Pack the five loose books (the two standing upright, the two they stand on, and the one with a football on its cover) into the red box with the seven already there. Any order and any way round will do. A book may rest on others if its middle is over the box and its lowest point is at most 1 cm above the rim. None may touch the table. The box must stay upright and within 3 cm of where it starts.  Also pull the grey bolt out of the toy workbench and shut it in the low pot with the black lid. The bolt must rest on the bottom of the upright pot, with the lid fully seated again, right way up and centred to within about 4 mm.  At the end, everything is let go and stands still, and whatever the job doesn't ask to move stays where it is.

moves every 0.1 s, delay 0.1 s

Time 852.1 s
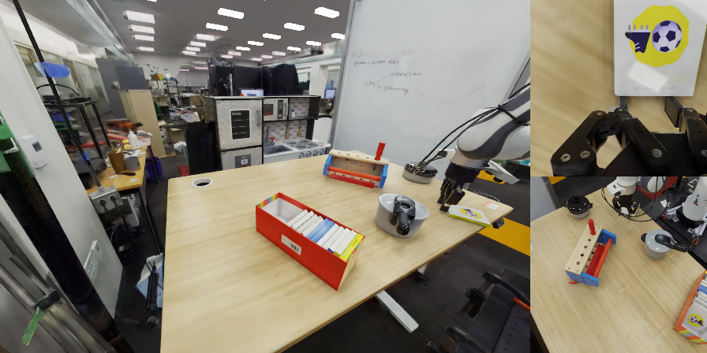C527 R676597391500600499446499416051e675451306

R533497473501504500500
R523497478
R515497484
R504486492
R498476498500500500500
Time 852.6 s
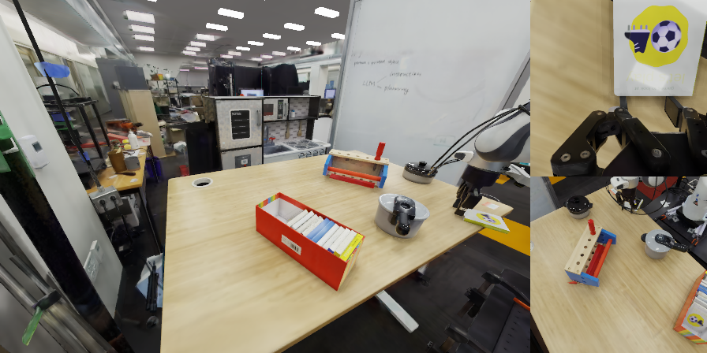C527 R683597386499600500441499419051e678450302

R501473495499507504500
R504474491498515508500
R509479488497520511500
R512483486496523513500
R513487484496524513506
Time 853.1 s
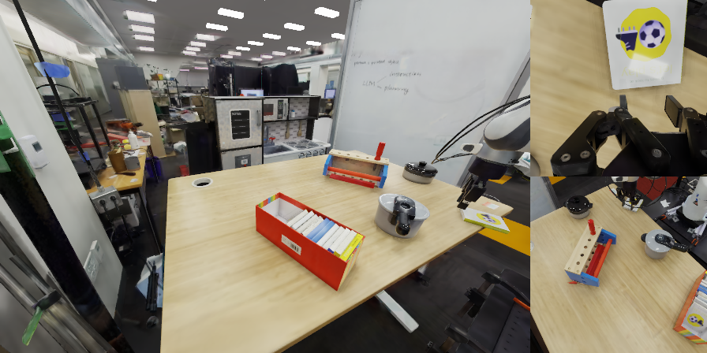C527 R684589385490599501429493430051e681449296

R513489483496524513506
R512490483496524514507
R511491482496524514500
R510492481496525515505
R509493480496525515500
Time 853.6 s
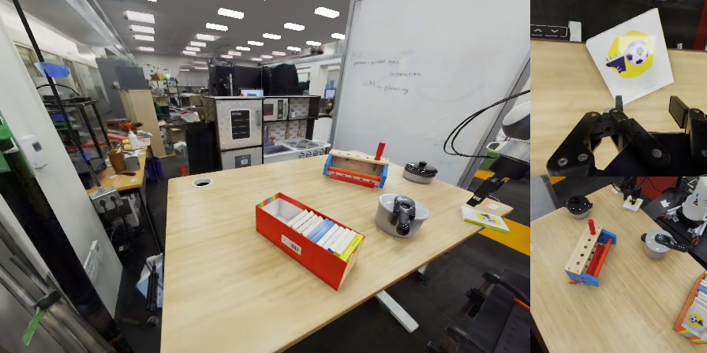C527 R689587382474597503414478455061e684448291

R509493480497524515505
R508493480497524515500
R508493480497524515505
R507493481497524515500
R507493481497524515505
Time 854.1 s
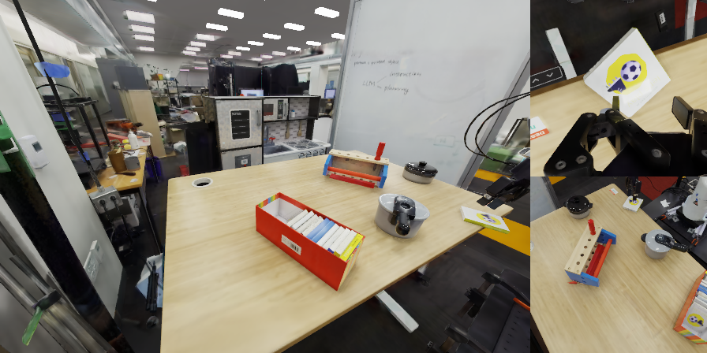C527 R694586378462592510409464481068e687448288

R507494482497525516500
R507494482497525516500
R507494482497524516500
R507495482497524516500
R506495483498523515500
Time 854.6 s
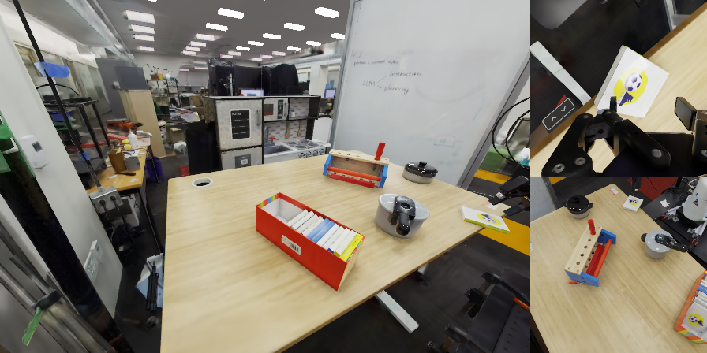C527 R699585373451584522416447513072e689448284

R503496487498517512500
R501496488499515511500
R500497490499514511500
R500497489498514511500
R500498490498511509500
